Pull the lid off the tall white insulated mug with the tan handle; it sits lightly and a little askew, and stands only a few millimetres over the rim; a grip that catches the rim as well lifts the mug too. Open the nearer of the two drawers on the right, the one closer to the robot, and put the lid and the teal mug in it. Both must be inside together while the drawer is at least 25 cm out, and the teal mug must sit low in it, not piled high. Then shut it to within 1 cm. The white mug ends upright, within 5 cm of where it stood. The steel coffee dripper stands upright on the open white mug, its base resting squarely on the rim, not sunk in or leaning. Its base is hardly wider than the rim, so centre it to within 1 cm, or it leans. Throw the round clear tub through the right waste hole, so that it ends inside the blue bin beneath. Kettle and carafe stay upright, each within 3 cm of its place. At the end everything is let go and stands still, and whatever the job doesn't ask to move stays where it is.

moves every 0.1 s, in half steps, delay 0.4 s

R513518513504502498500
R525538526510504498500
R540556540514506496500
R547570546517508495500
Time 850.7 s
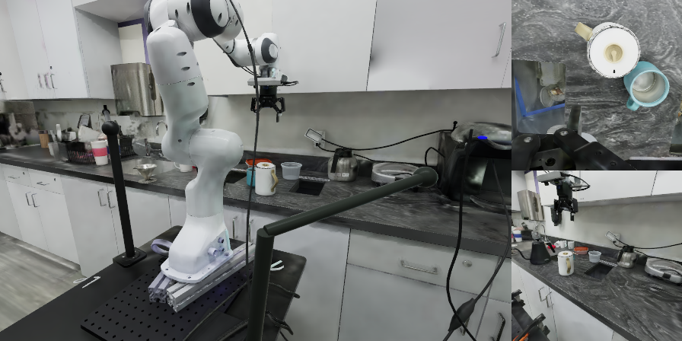C515 R510522518498600499406498534088e455451412

R549572548518510497500
R549570550518510497500
R549568553520510498500
R548564555520510498500
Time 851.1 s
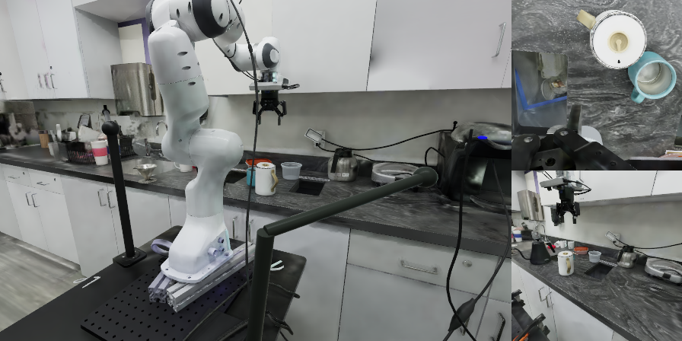C515 R514529522501600505406499535088e456451414

R550564556520510498500
R551562557521510496500
R551562557521508496500
R553560559520508498500
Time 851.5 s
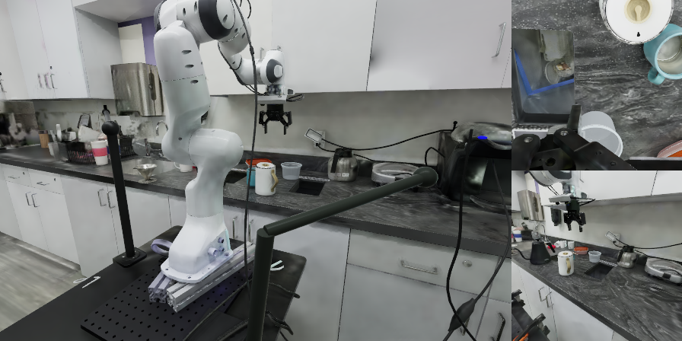C515 R521539530504599513408499539088e459451419

R554560557520508498500
R556558558520508498500
R559556561519506495500
R559556564519506495500
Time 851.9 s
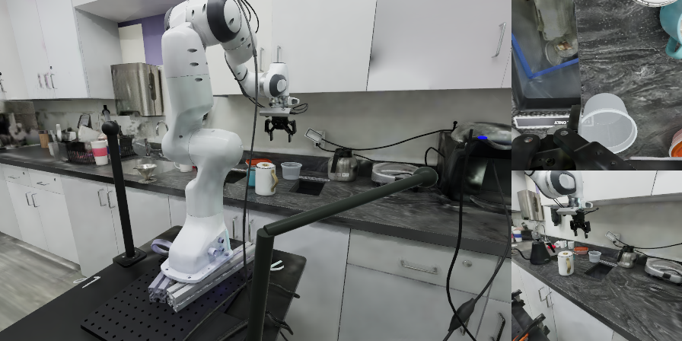C515 R529549538508597522410497543088e463451427

R561552565519506495500
R561548568518506497500
R561542565517506495500
R557534560514506496500
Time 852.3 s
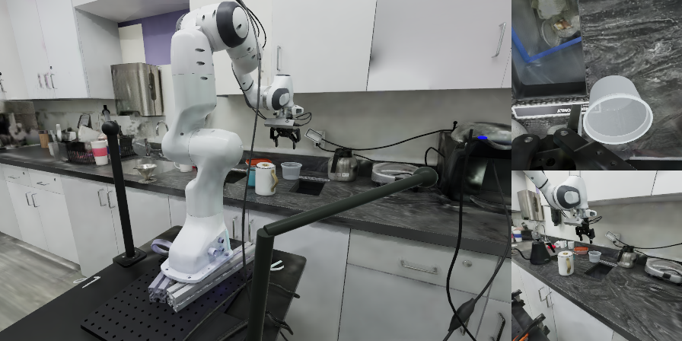C515 R536558546511594531411495546088e467453435

R549528553513504497500
R540520546510504498500
R534514541510502498500
R527510537510502498500
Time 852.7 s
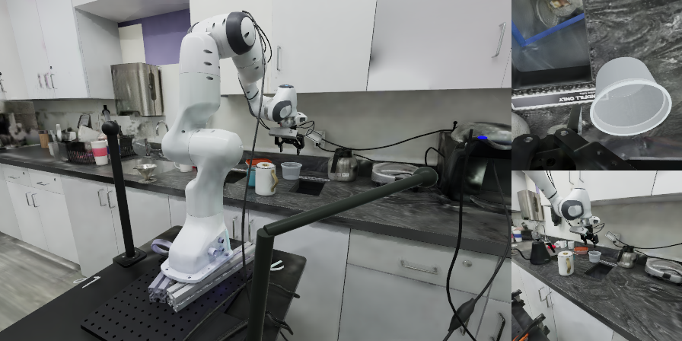C515 R543565553514592538413493549088e472456444

R522506533508500499500
R520506529507500498500
R521504528507500498500
R521506528507502498500
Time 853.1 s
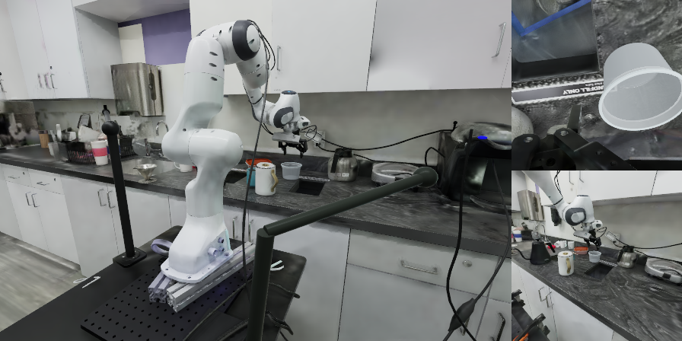C515 R547568558516590541414492550088e475458450

R520506526507502498500
R515504523506500499500
R512500517
R510496516
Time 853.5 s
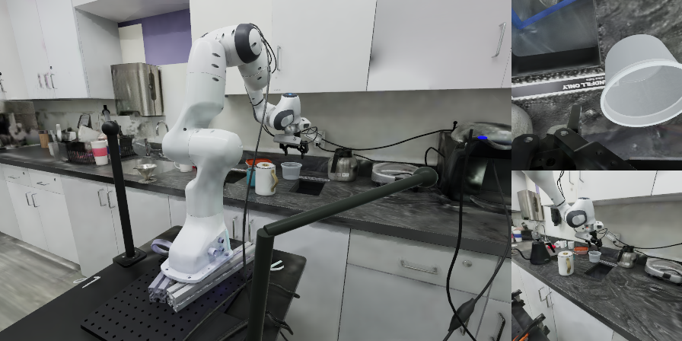C515 R549570560517589542414492551088e476459452

R510494513
R507496513
R507498511
R505500507
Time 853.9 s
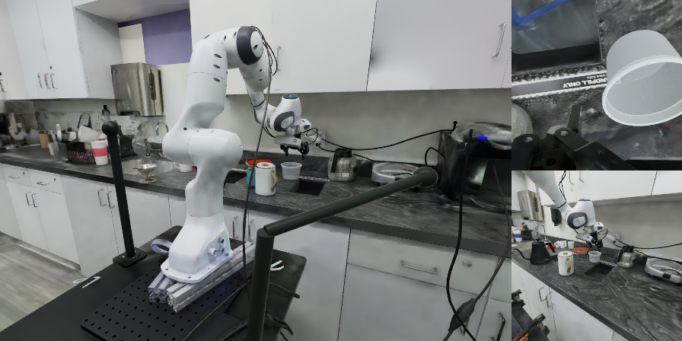C515 R550571561517589543414492551088e477460454

R502500504
R502500501
hold
hold
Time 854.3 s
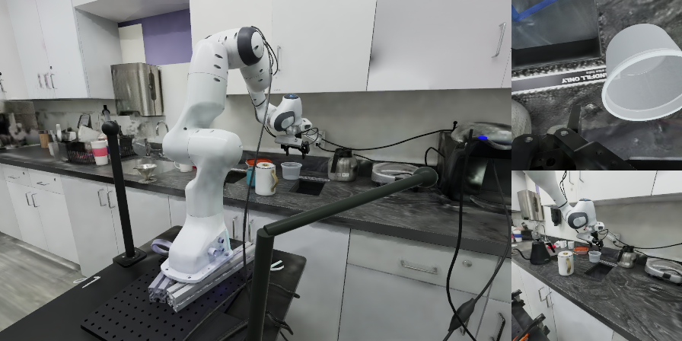C515 R551570563517588544414491551088e477461454

hold
R510518500500502500460
R522534502500502500460
R532554508500502500460
R537562512500502500467
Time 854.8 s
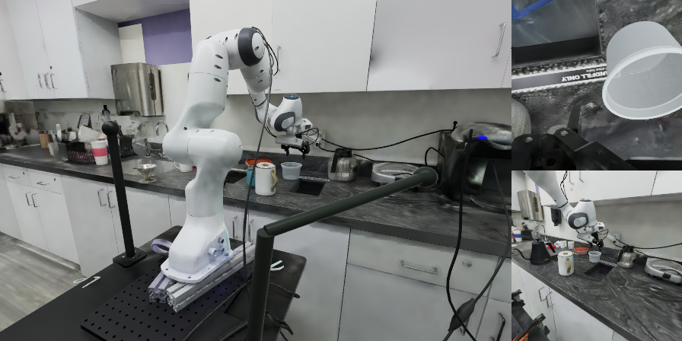C515 R551570563517588545414491551088e478461455

R533554514500502500477
R523546519500500500487
R516536521
R511530522
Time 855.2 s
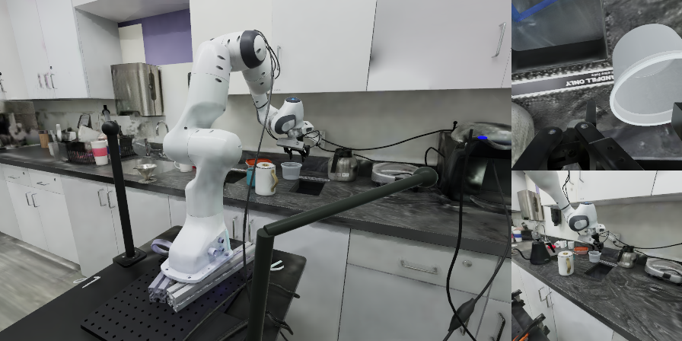C515 R554576563517588545415490551056e480463457

R508522519
R507518516
R506516515
R506516512
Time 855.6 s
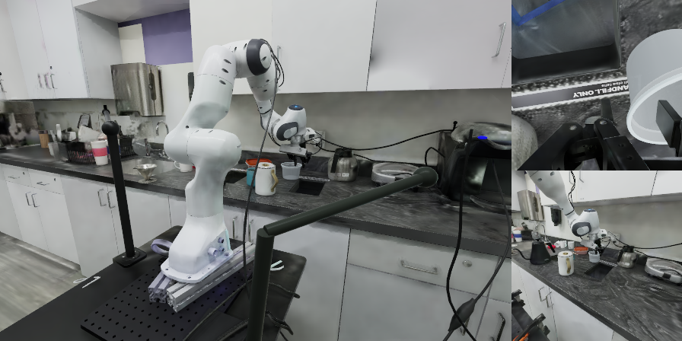C515 R557583565517588544415490552043e484467461

R506516512
R506518512
R505512509
R504508508
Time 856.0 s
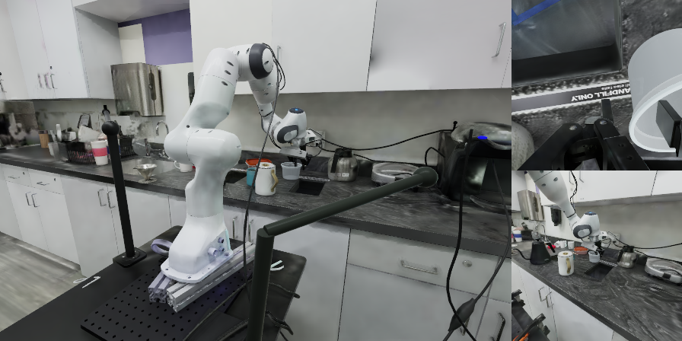C515 R558585567517588544415490552043e486469464

R503502505
hold
hold
hold
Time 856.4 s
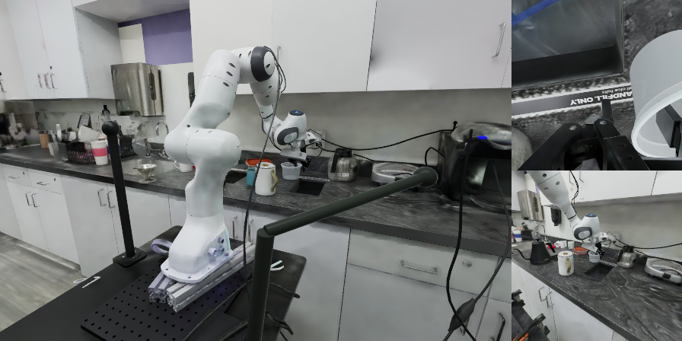C515 R558588568517588544415490552043e487471465

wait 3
R500502500500500500460
R500502500500500500460
R500500500500500500461
R500500500500500500471
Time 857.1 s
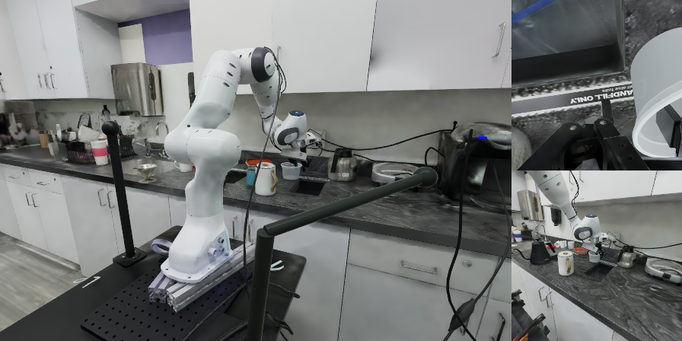C515 R559588568517588545415490551043e487471465

R500500500500500500481
R500500500500500500491
R498500499500500500495
R498500499500500500495
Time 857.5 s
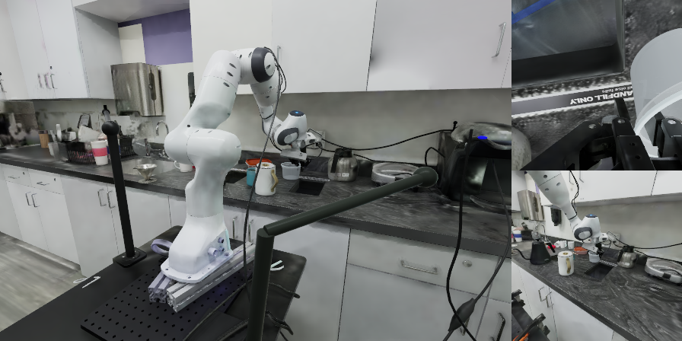C515 R559588568517588545415490551010e487471465

R498500499500500500495
hold
hold
hold
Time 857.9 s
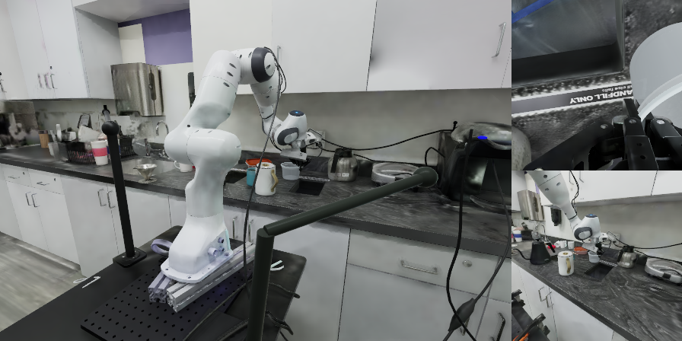C515 R559588568517588545415490551005e487471465

hold
R502476488
R505450478
R515452450503498505495
R521460424505496509495
R519476397506494515495
R509486410503494515495
R501490410503494515495
R496492414504492514495
R498496408506492515495
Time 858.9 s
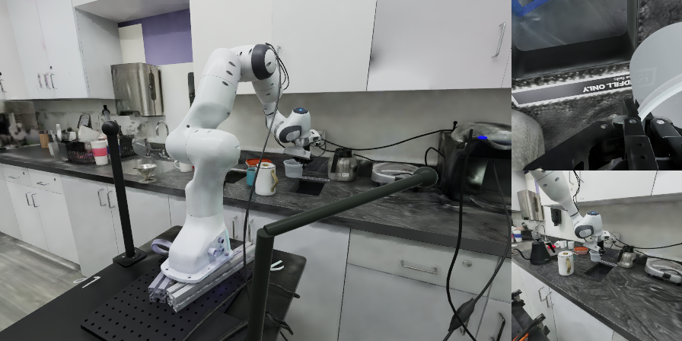C515 R564583562516586548415487551005e488469461

R495494421504492514495
R497492418504492514495
R499492416506492515495
R501492408507492516495
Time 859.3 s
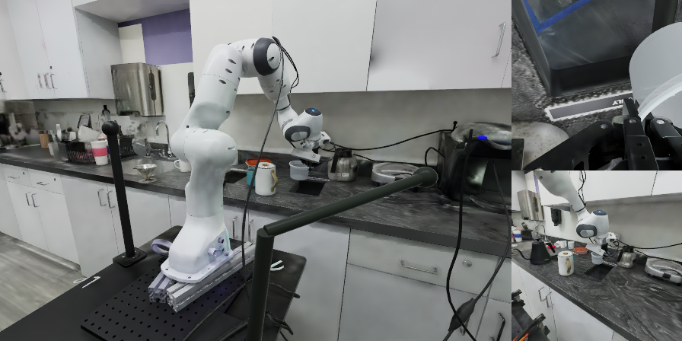C515 R569584550510586550415481549005e491466454

R498492423506494512495
R498496426506494512495
R493500435506494512495
R491502438506494512495
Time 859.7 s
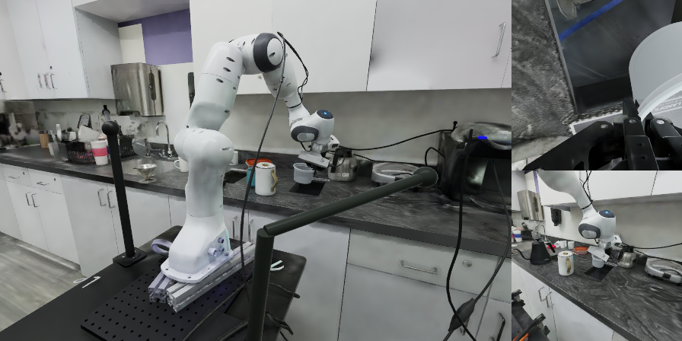C515 R572586538504585553415475546005e494465449

R493502442506496512495
R492498452504496511495
R488504467502496507495
R486508479501498506495
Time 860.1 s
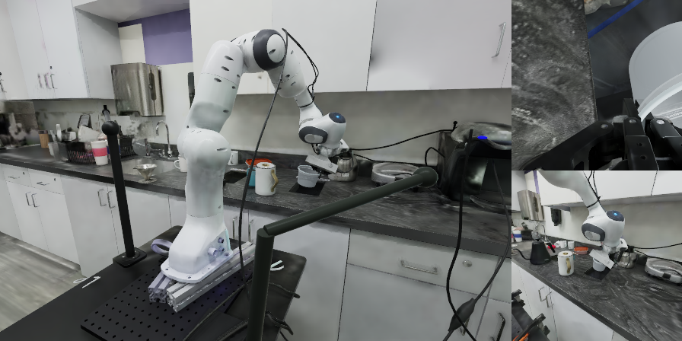C515 R575587529499583555415470544005e496464445

R483514486
R485516487
R489518488
R492518488
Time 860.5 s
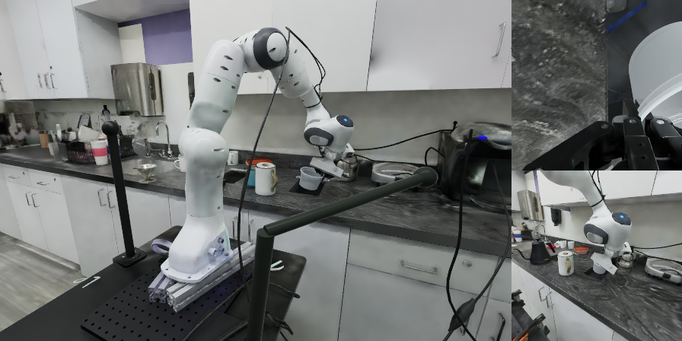C515 R576589523497582557416467543005e497465443

R493518487
R494512488
R496506489
R496502492
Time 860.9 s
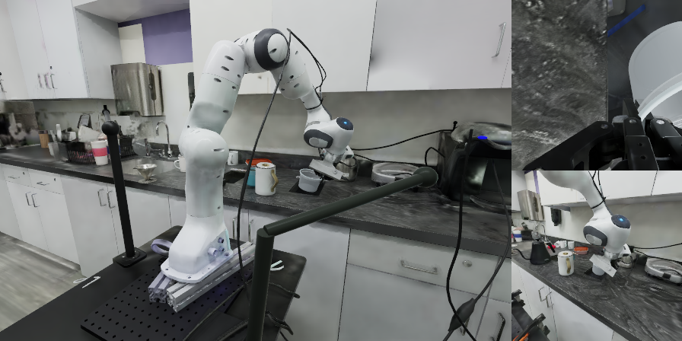C515 R575591523496582557416466542005e498465443

R496500492
R496500492
R495498493
R494498498
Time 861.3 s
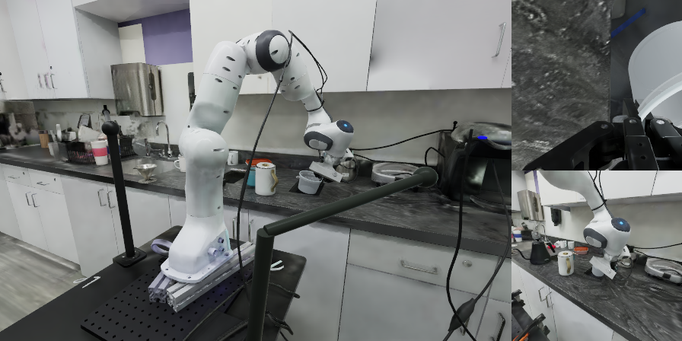C515 R575593522495582557416466542005e498466444

R492498501
R492496501
R493496502
R494496501
